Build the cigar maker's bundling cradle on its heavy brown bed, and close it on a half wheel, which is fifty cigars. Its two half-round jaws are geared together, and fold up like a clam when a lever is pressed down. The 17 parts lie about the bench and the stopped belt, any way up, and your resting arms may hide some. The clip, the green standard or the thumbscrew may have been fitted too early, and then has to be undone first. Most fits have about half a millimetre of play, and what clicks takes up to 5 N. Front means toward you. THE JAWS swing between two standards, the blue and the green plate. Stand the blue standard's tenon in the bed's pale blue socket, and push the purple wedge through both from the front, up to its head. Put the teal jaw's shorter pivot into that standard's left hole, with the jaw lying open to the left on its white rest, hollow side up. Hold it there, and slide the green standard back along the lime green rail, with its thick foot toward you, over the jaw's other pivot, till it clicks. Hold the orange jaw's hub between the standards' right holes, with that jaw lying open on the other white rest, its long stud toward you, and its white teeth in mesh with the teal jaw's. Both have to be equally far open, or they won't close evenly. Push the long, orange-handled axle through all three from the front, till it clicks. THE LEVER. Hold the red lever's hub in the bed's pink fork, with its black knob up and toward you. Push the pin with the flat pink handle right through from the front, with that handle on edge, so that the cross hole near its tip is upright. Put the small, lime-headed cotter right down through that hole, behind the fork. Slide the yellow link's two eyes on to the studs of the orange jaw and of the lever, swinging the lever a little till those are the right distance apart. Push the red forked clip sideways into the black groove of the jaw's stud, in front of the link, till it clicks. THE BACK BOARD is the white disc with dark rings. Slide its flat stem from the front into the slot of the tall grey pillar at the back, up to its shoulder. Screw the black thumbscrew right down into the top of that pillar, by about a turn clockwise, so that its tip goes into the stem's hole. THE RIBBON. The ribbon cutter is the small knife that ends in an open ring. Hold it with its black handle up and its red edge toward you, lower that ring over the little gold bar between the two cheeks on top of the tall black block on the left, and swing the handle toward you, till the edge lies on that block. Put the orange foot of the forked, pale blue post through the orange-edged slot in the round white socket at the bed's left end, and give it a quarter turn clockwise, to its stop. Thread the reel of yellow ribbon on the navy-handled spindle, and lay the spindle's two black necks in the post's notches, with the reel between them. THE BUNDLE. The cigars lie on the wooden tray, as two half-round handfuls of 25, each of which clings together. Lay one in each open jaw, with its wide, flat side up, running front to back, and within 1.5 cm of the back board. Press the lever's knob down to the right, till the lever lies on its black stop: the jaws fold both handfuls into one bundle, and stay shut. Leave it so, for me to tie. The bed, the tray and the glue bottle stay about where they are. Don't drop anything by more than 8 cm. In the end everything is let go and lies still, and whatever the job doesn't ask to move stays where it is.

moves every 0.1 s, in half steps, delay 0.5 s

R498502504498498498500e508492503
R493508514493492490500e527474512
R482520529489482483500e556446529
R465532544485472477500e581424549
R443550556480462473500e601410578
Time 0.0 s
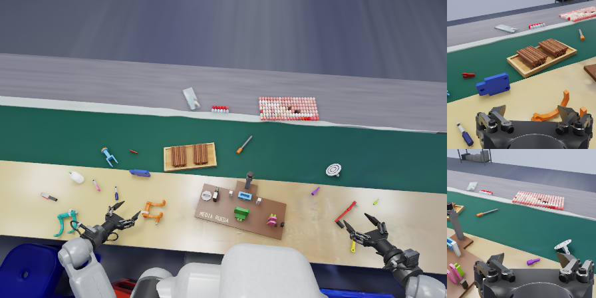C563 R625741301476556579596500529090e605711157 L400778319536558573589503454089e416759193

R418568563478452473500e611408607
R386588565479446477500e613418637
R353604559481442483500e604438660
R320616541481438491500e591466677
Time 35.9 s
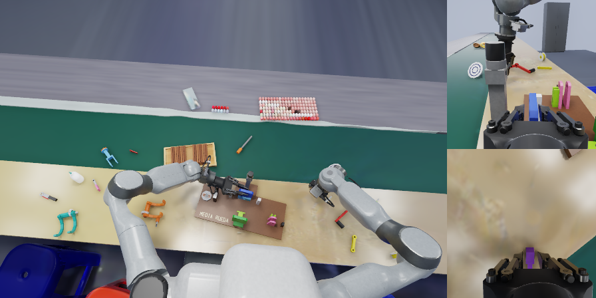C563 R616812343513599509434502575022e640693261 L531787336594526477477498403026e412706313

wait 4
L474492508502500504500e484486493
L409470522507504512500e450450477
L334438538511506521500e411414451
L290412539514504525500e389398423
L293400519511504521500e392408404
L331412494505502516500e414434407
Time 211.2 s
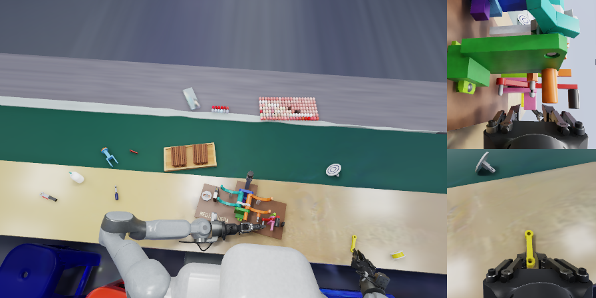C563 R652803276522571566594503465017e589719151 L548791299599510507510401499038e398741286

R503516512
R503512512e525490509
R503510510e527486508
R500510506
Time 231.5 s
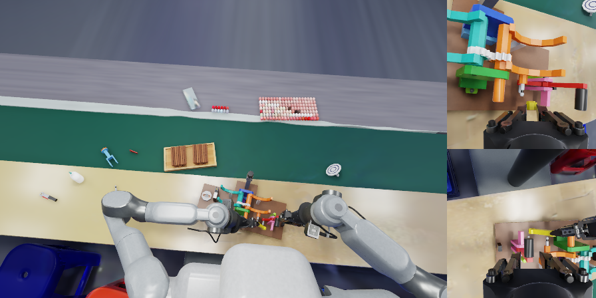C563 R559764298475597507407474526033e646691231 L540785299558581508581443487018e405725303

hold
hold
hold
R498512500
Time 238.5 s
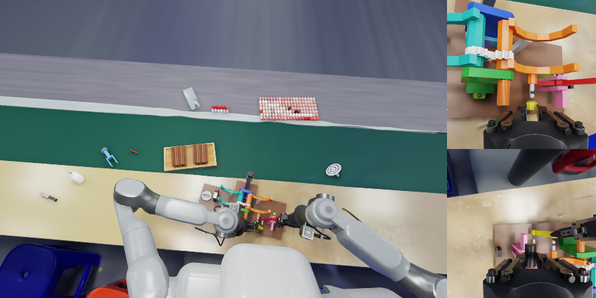C563 R558775298475597506407474525019e646691233 L539792301549587512587454480018e414719311

L502500508
L502500508
L503498510
L505498510
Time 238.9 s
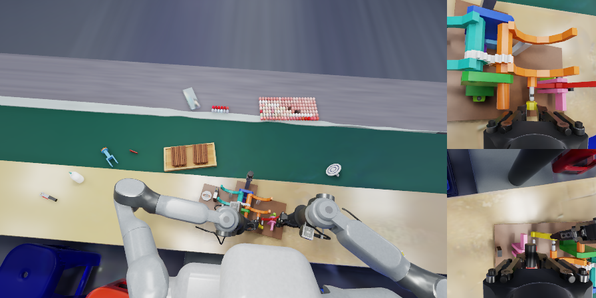C563 R558775298475597506407474525019e646691233 L540792302549587512587454480018e414719311

L505498512
L505500512
L502500508
L502498506
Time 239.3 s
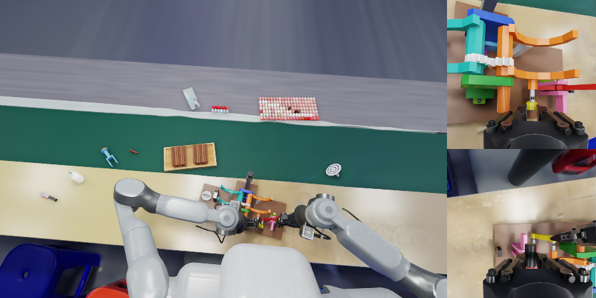C563 R558775298475597506407474525019e646691233 L540792303549587512587454480018e414718311

L500498504
hold
hold
hold
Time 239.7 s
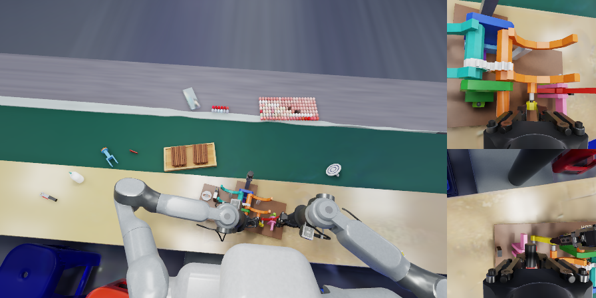C563 R558775298475597506407474525019e646691233 L541792304549587512586454480018e415718312

hold
L502500506
L503500510
L503500510
L503498512
L503498510
L503500510
L503498510
L503498510
L502498508
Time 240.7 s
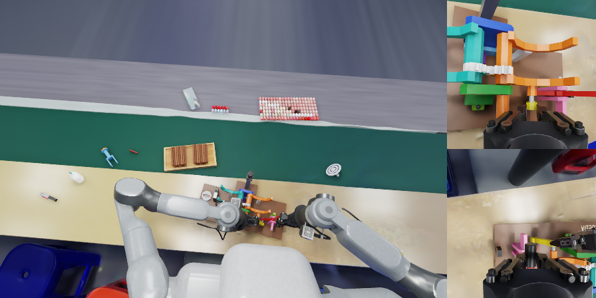C563 R558775298475597506407474525019e646691233 L541792306549587511586454480018e415718312

L502498508
L502498506
L500500506
L500500504
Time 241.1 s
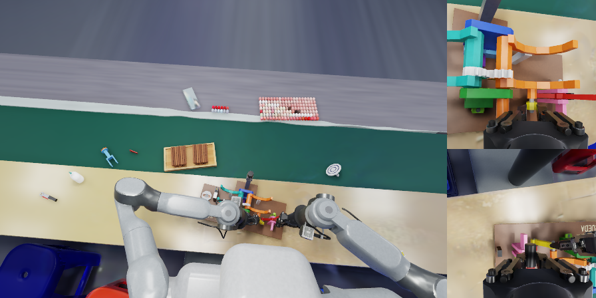C563 R558775298475597506407474525019e646691233 L541792307549587511587454480018e415718312

hold
hold
hold
R500500500500500500516 L500498502500500500514
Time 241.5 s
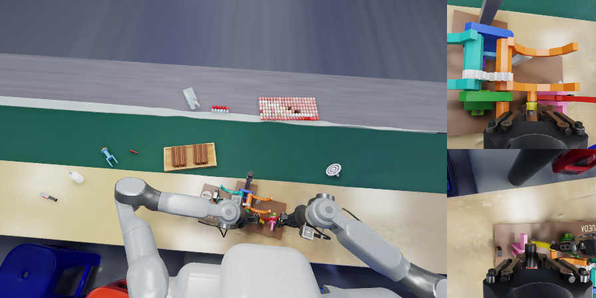C563 R558775298475597506407474525019e646691233 L542792308549587511587454480018e415718312

R500500500500500500516 L500498502500500500508
R500500498500500500514 L500500500500500500506
R500500498500500500505 L500504494
L500504494
L500502496
hold
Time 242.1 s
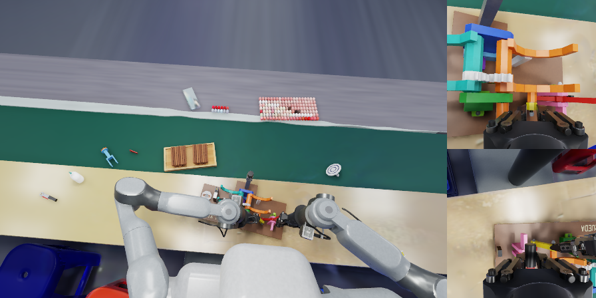C563 R558775299475597506407474525024e646691233 L542791309549586512586454480022e415718312

hold
hold
hold
hold
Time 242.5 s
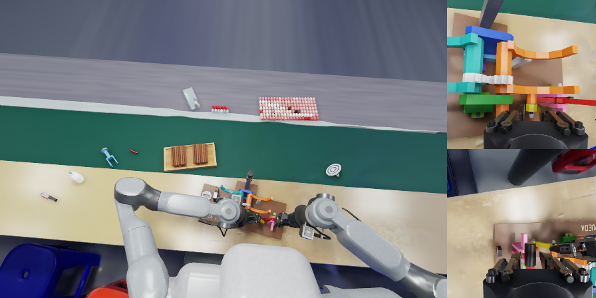C563 R558775298475597506407474525033e646691233 L542791309549586512586454480025e414716312

L495476512500498498500e490486499
L481412541502488494500e466450496
L466336570505480490500e439410488
L458294565511480485500e429392478
L458306541513484485500e434402470
L471368514509490491500e456436475
L488440505506496496500e483472489
L498484500
hold
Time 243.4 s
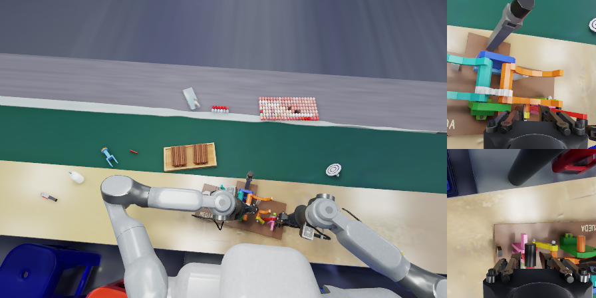C563 R558775298475597506407474525033e646691233 L536771316551585516586450488025e408707311

hold
hold
L486514529500492504500e500498500
L442552596501472518500e498494498
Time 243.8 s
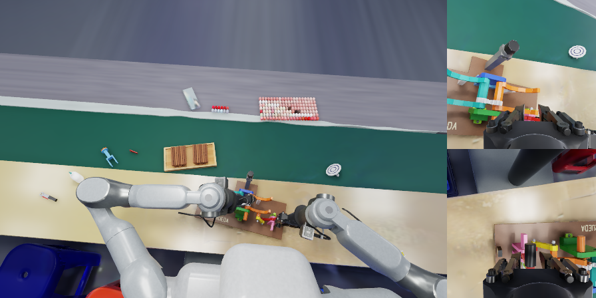C563 R558775298475597506407474525033e646691233 L531749320554581524584446491025e400695307

L371600676502444536500e496492496
L293632721503422550500e492490495
L352586639500448532500e494494496
L314582628502446536500e494492494
L230592645505428552500e494488494
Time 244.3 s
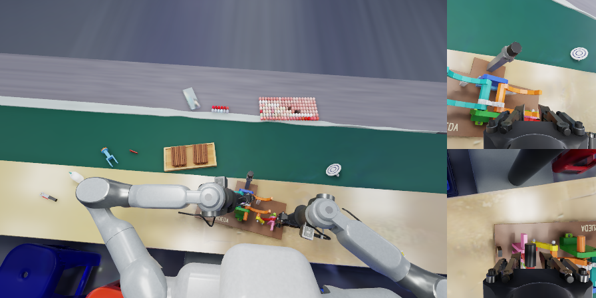C563 R558775298475597506407474525033e646691233 L529752324551582526586449495025e399695306

L292568601502446538500e494494494
L308542568504454534500e496494496
L293528559506452540500e498492498
L314524542504460534500e496494496
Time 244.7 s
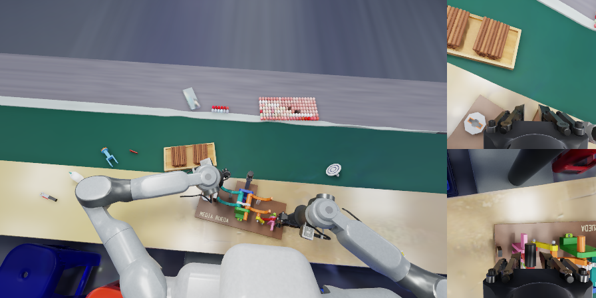C563 R558775298475597506407474525033e646691233 L497772357513590541591473531025e398693305

L423506517503484512500e496496498
L482498505
hold
hold
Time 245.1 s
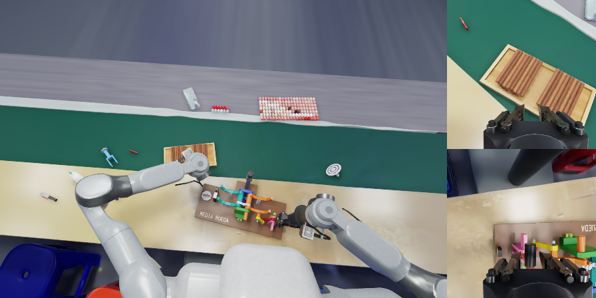C563 R558775298475597506407474525033e646691233 L453784376471586541577496564025e397691305

hold
hold
L490508507500496502500e506504504
L463526522502486504500e513512511
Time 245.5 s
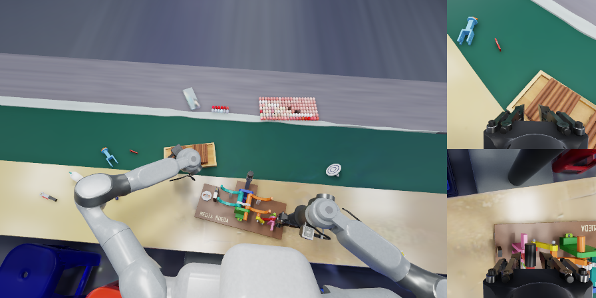C563 R558775298475597506407474525033e646691233 L437786380458582538569502573025e397691304

L426550541505476510500e521524519
L387566553507466514500e529534522
L361570557511462519500e536542524
L343562552513460523500e537548522
L344552542514464525500e537550520
L356534535515468523500e533544516
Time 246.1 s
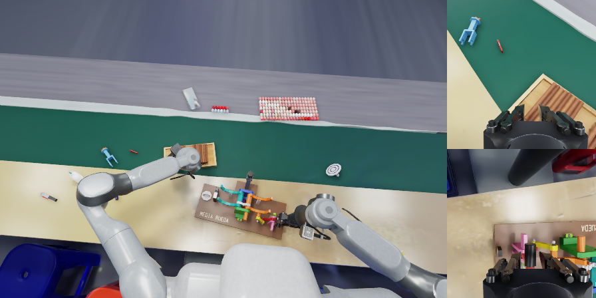C563 R558775298475597506407474525033e646691233 L432789383454581536564502577025e398692306

L385518523513476519500e527536510
L427508513509486513500e516522507
L468502506504494506500e508510503
L494502502
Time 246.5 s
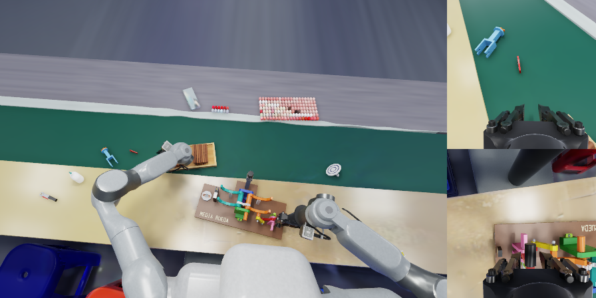C563 R558775298475597506407474525033e646691233 L406802394436571529543502590025e405700310

hold
hold
hold
hold
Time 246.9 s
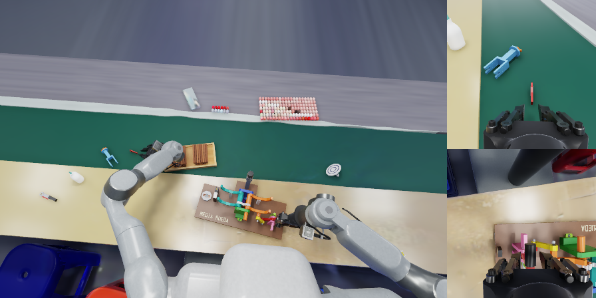C563 R558775298475597506407474525033e646691233 L386805398425561524529498596025e409706312

L494506502498502502489
L488510505498502502489
L486512505498502502492
L486510505
L488510505e494522492
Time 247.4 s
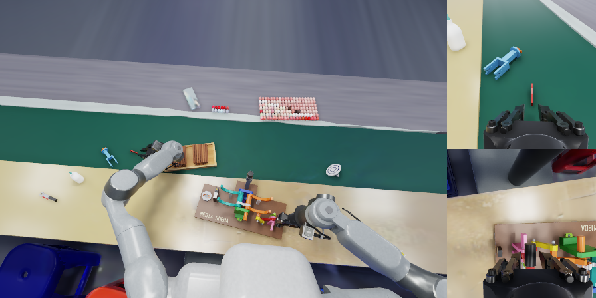C563 R558775298475597506407474525033e646691233 L386805398424561524529498596025e410707312

L488508503e491522491
L490510499500500500500
L490506501
L492506502
